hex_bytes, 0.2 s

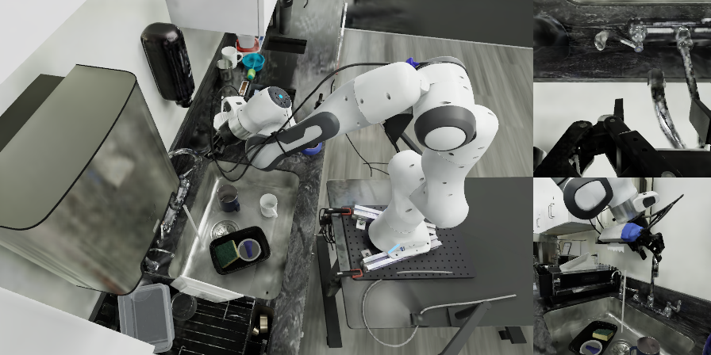R -186 808 662, -64 76 13, -20 0 -98, 63. Camera 1081, 0 83 56, 100 0 0

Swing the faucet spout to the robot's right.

done
